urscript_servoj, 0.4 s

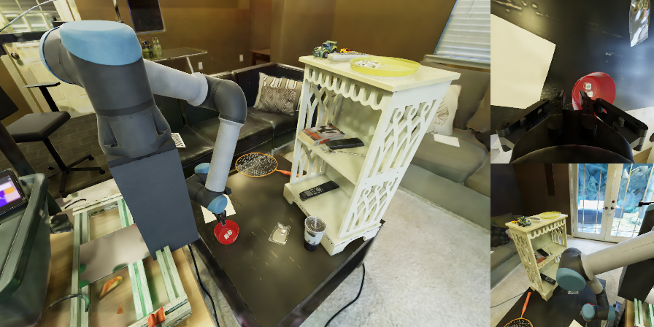R joints -157 26 93 -205 -107 14, 233 168 55, 6 -29 -95, 16 -94 30, 30. Camera -8 -514 907, 40 71 -58, 86 -51 -3
servoj([-2.7353, 0.4462, 1.6301, -3.5834, -1.8680, 0.2432])
rq_move(164)

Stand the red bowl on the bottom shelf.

servoj([-2.7367, 0.4616, 1.6313, -3.5928, -1.8697, 0.2417])
rq_move(254)
